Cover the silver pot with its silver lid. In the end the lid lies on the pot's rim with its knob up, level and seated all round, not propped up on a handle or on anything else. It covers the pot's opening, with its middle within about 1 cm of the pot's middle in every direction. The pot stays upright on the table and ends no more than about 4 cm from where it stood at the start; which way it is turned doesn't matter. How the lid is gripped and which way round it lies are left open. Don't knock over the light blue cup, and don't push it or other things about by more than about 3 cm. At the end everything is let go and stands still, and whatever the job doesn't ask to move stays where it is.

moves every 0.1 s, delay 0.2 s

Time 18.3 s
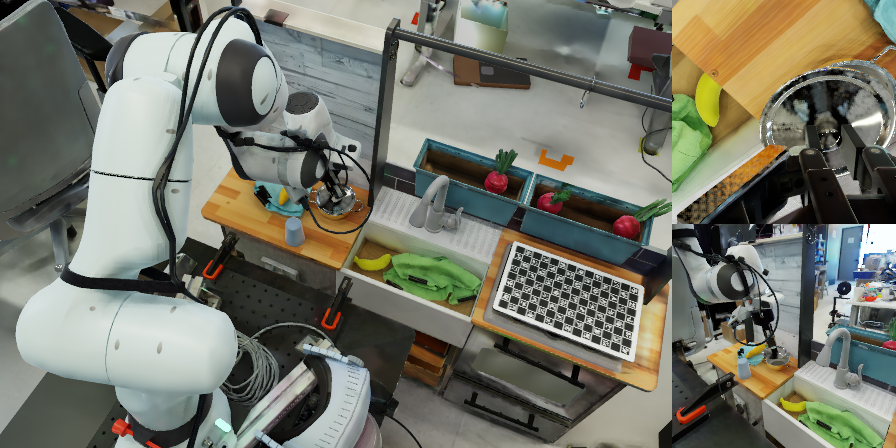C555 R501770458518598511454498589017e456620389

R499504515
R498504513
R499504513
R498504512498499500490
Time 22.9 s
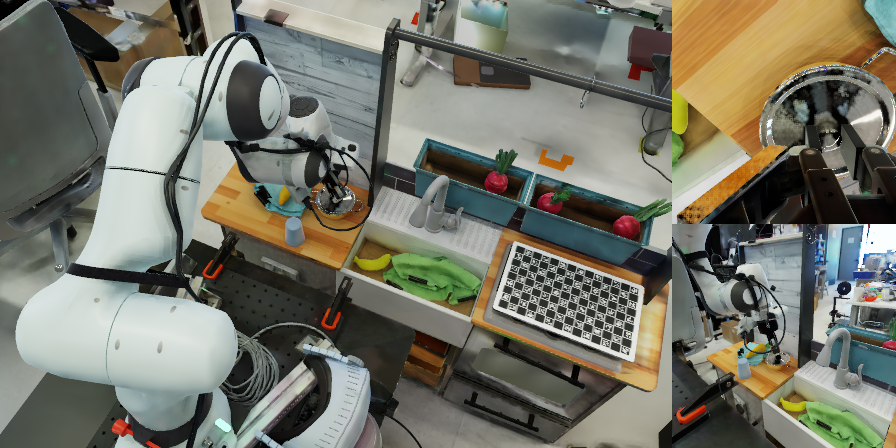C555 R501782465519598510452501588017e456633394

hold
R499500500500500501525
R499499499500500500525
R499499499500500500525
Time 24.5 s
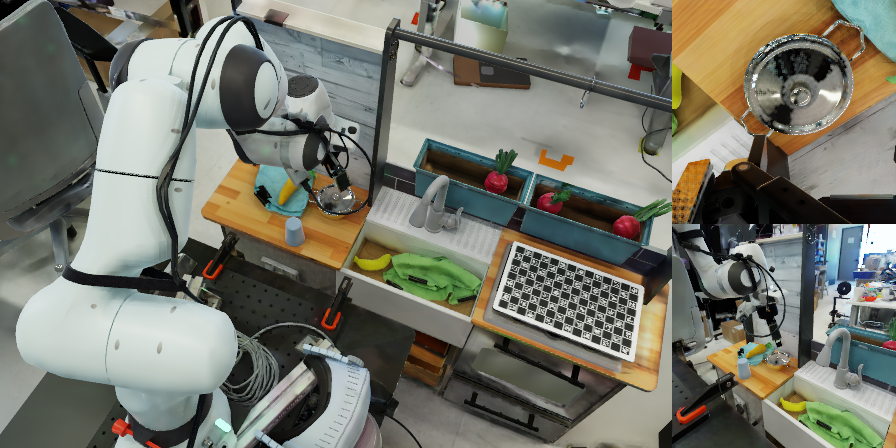C555 R500766469517597514451496587084e456622390

R496491482495501499500
R498493484495501499500
R498493485496501499500
R497492488497501500500
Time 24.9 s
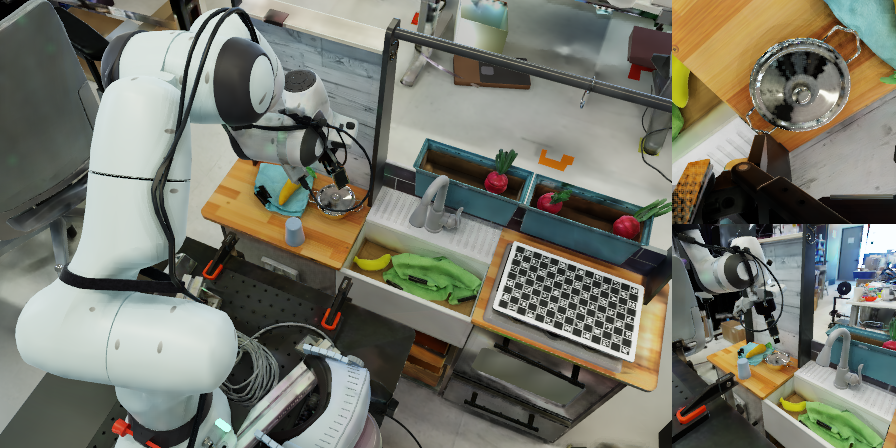C555 R499764467517598513451497587084e455618388

R498493492
R499495496
R500497499
hold
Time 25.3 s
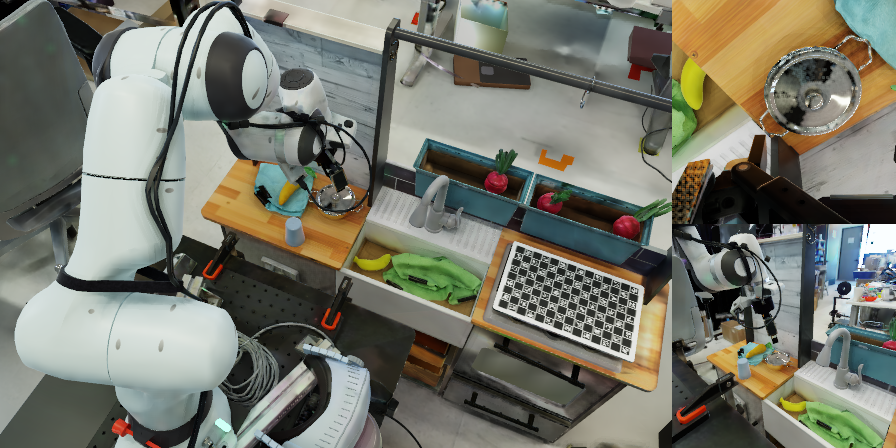C555 R498762464517598510451500587084e453616387

R500502501
R500503501
R500503502
R500502502
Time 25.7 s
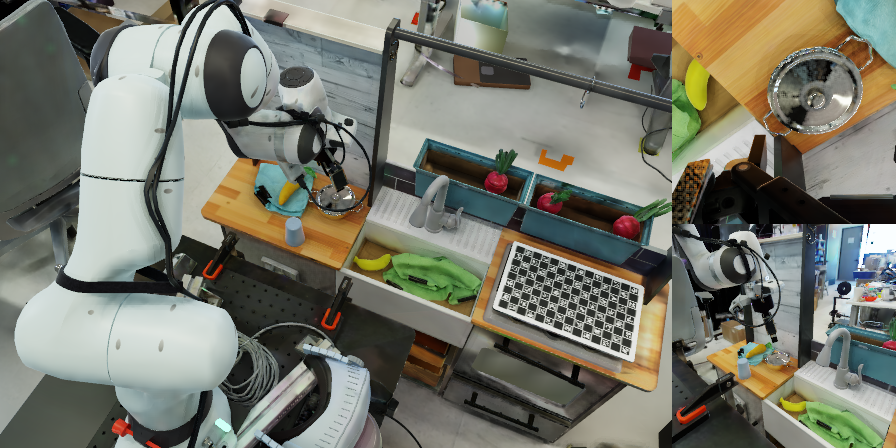C555 R498762463517598510452500588084e453615387

R500502502
R500502502
R501502502
R501502502
R501502502
R501502502
R501502502
R501502502
R501502502
R501502503
R501501503
R501501503
R501500503
R501500502
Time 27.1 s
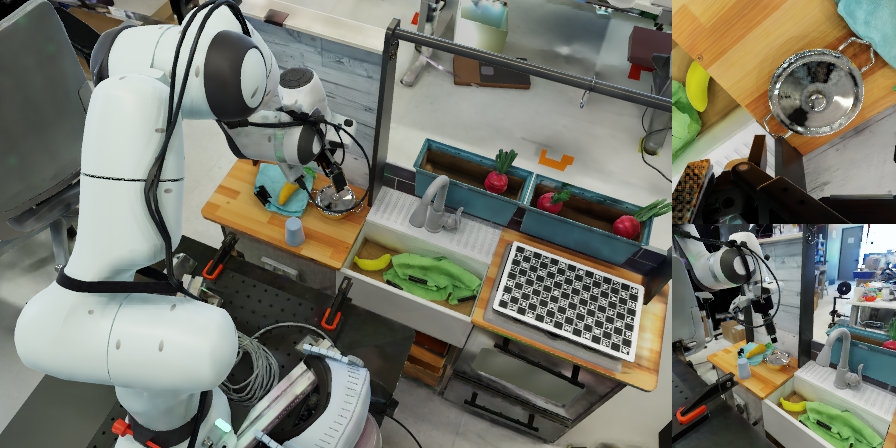C555 R498762463517598509452500588084e453616387

hold
hold
hold
hold
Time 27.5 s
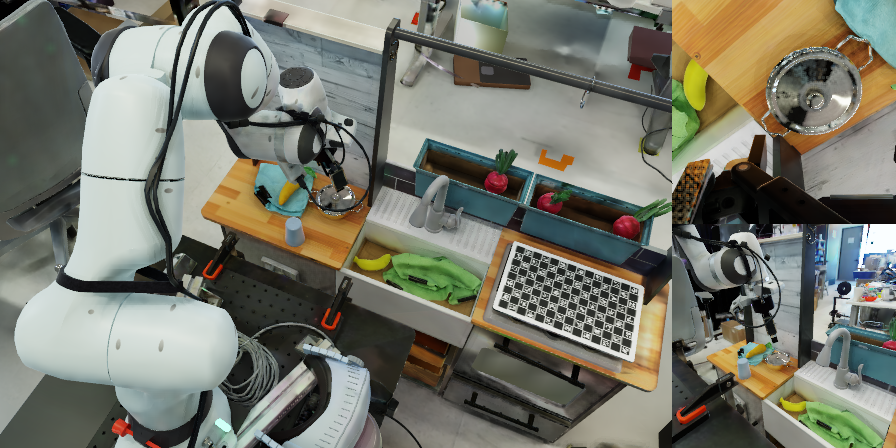C555 R498762464517598510452500588084e453616387

hold
hold
hold
hold
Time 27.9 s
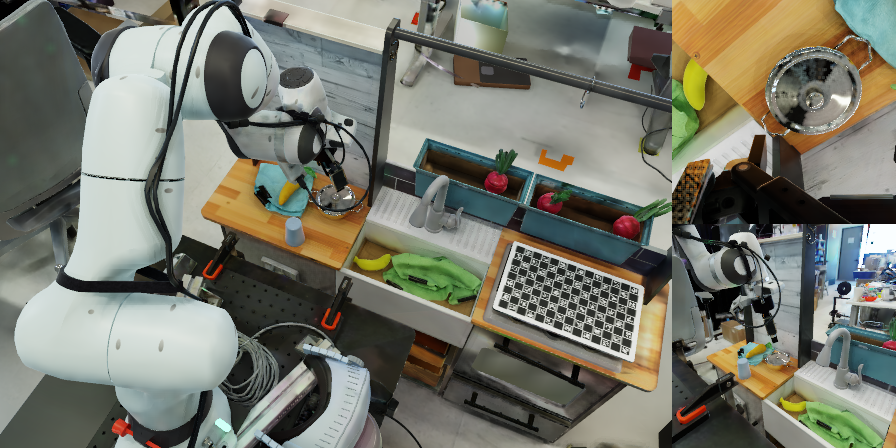C555 R498762464518598510452500588084e453616387

hold
hold
hold
hold
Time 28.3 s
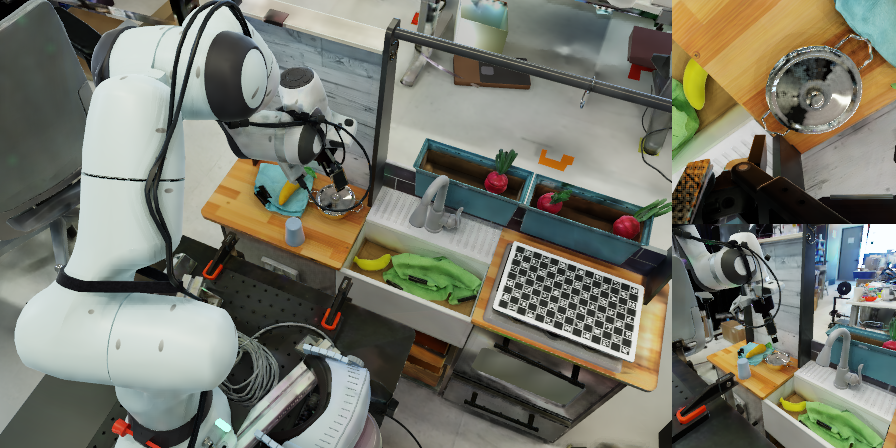C555 R499762464518598510452500588084e453616387

hold
hold
hold
hold
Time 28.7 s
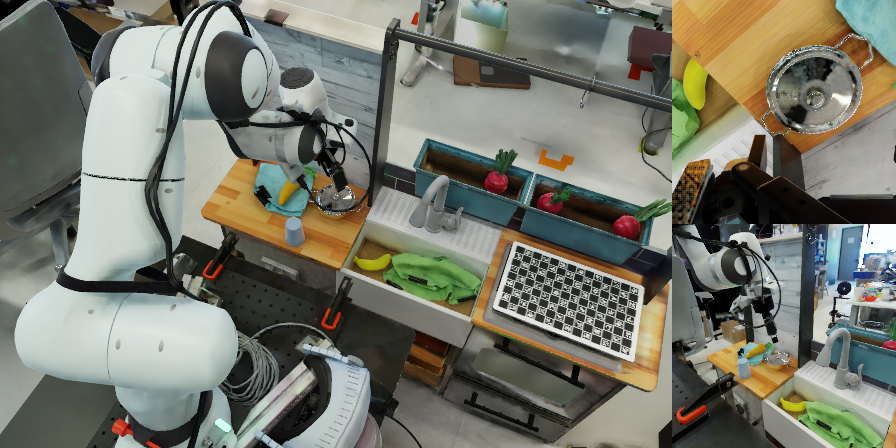C555 R499762464518598510452500588084e453616387

done
